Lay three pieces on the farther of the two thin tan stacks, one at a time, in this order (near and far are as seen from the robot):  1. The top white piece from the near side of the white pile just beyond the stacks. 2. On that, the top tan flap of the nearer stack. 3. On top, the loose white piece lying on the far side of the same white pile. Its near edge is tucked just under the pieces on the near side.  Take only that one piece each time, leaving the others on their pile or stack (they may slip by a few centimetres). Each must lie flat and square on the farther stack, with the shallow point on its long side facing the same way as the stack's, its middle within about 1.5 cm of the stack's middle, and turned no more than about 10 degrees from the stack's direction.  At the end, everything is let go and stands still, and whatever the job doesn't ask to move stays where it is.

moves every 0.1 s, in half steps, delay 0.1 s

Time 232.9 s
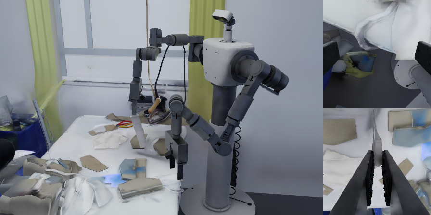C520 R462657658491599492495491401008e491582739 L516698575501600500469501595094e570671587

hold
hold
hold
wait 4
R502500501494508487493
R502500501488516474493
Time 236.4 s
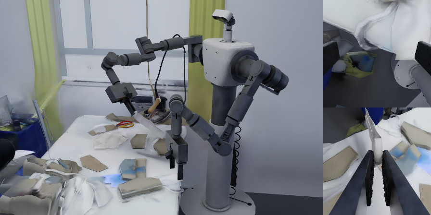C520 R463657658552567447432495427008e481594749 L516698575501600500469501595094e570671587

R499502502502522471493
R499502502501522473493
R500500500501524473493e516478478
R503498499502524471493
R500498500504522472493e505498493
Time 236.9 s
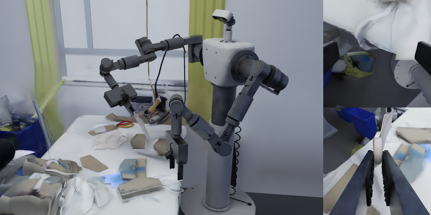C520 R463658659556555438420515442008e482593747 L516698575501600500469501595094e570671587

R500500500504522472493
R500500500501522473493
R500502500501522473493
R501500498502522471493
R500498500504522472493
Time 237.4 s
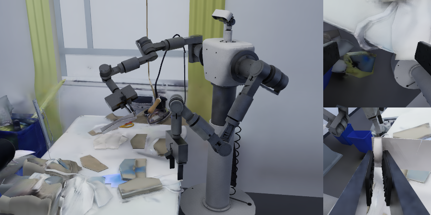C520 R462658659554542427417538460008e483592745 L516698575501600500469501595094e570671587

R500500500503524474493
R500500500501514485493
hold
hold
hold
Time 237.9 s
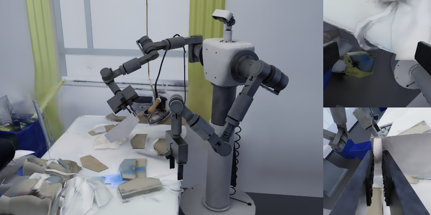C520 R462659659550535421419551471008e485590744 L516698575501600500469501595094e570671587

hold
hold
hold
hold
hold
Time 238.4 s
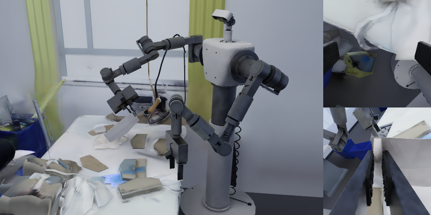C520 R462659659550535421419551471008e485590744 L516698575501600500469501595094e570671587

hold
hold
hold
hold
hold
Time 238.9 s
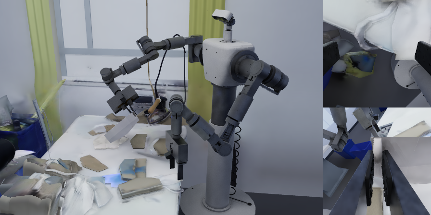C520 R462659659550535421419551471008e485590744 L516698575501600500469501595094e570671587

hold
hold
hold
hold
hold
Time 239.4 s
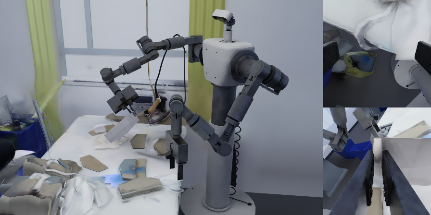C520 R462659659550535421419551471008e485590744 L516698575501600500469501595094e570671587

hold
hold
hold
hold
hold
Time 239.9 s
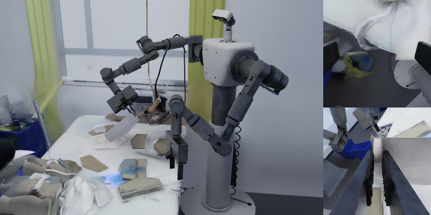C520 R462659659550535421419551471008e485590744 L516698575501600500469501595094e570671587

hold
hold
hold
hold
hold
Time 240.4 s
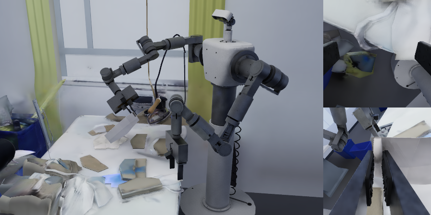C520 R462659659550535421419551471008e485590744 L516698575501600500469501595094e570671587

hold
hold
hold
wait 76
R502498501502488511493
R503498503505478523493
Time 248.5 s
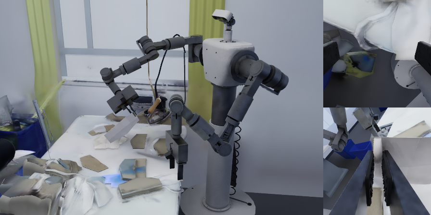C520 R463658659551536422419550470008e485590744 L516698575501600500469501595094e570671587

R502498505506478525493
R504500506506478525493
R503500503505476527493
R503500503507476528493
R503500503506478525493
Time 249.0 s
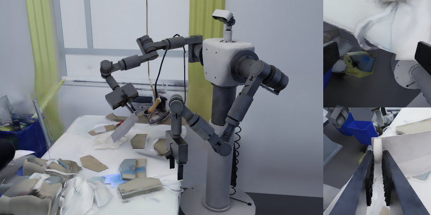C520 R464658659556553436417532454008e484591745 L516698575501600500469501595094e570671587

R503498503506478525493
R503500503505476527493
R501500503505476527493
R499500504508476526493
R499502504508476526493e493510508
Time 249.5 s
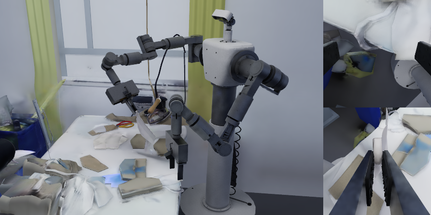C520 R465657660551572454425512435008e483591746 L516698575501600500469501595094e570671587

R499502502506476525493
R500502500506476524493
R500500500506476524493
R498500499508476524493
R499500497508476526493
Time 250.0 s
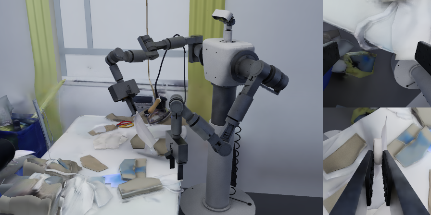C520 R464658661540586467439498421008e486589742 L516698575501600500469501595094e570671587

R499500496508476524493
R499500497508476524493
R499500497508476526493
R498500495506476525493
R499500496506476525493
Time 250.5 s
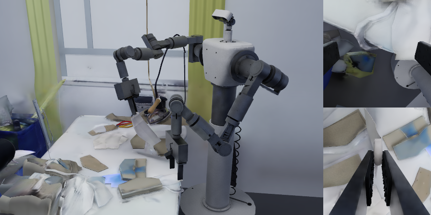C520 R463657660523595480460491409008e492588737 L516698575501600500469501595094e570671587

R499500497506478525493e488536509
R499502497506478525493e495528502
R498504499503486514493
R498502499503488514493
R497500497504484518493
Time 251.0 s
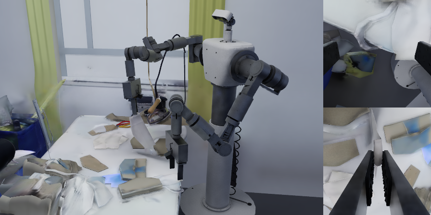C520 R463657659506599487478489403008e491593737 L516698575501600500469501595094e570671587

R497502497503486516493
R499502497503486516493
R499500497504484518493
R499500497505486517493
R499502497503492510493e500492500
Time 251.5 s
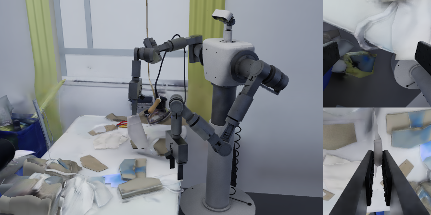C520 R462657659493599490493489401008e490595738 L516698575501600500469501595094e570671587

Re499490502
hold
hold
hold
hold
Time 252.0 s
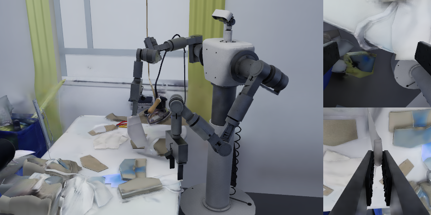C520 R463658659491599491496491401008e490594738 L516698575501600500469501595094e570671587

hold
hold
hold
hold
hold
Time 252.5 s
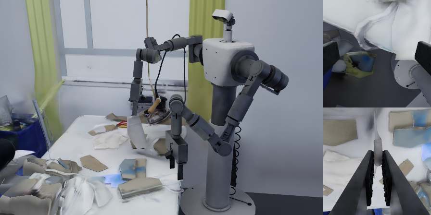C520 R463658659491599491496491401008e490594738 L516698575501600500469501595094e570671587

hold
hold
hold
hold
hold
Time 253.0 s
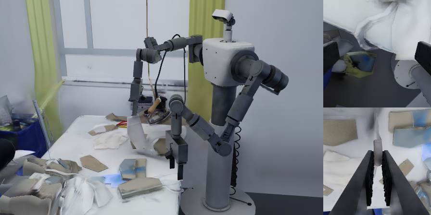C520 R463658659491599491496491401008e490594738 L516698575501600500469501595094e570671587

hold
hold
hold
hold
hold
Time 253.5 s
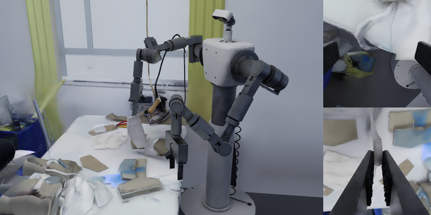C520 R463658659491599491495491401008e490594738 L516698575501600500469501595094e570671587

hold
hold
hold
hold
hold
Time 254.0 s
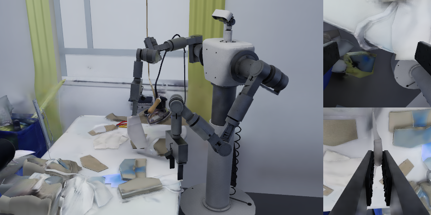C520 R463658659491599491495491401008e490594738 L516698575501600500469501595094e570671587

hold
hold
hold
hold
hold
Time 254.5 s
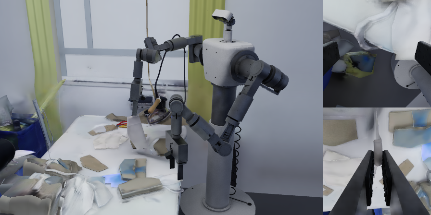C520 R463658659491599491495491401008e490594738 L516698575501600500469501595094e570671587

hold
hold
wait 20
R501510504
R500522506
R500528506
